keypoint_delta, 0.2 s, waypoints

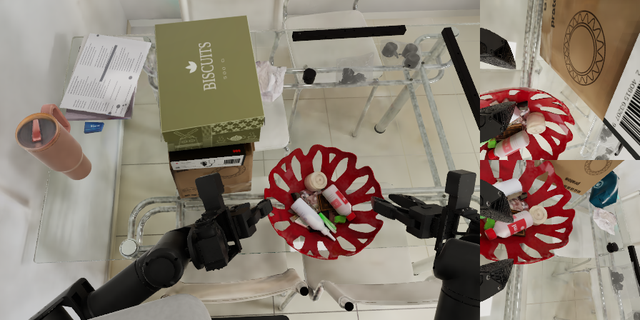R 353 885 286, -36 71 60, 93 30 21, 52. L 43 913 280, 40 72 57, 87 -50 2, 47. Camera 1053, 0 92 40, 100 0 0

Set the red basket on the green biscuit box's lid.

R514510497506490514493496501 L505500502497504497506501496
